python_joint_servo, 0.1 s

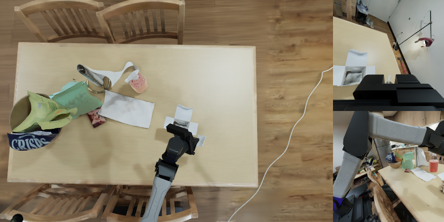R joints -20 137 114 -13 24 -27, 550 -293 232, 56 -63 -54, -30 -76 58, 3. Camera 547 -167 1431, 11 1 -99, 0 -100 -1
arm.servo_j([-0.349, 2.383, 1.988, -0.231, 0.416, -0.474])
arm.gripper.move(0.003)

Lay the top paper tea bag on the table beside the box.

arm.servo_j([-0.383, 2.313, 1.763, -0.014, 0.372, -0.597])
arm.gripper.move(0.000)
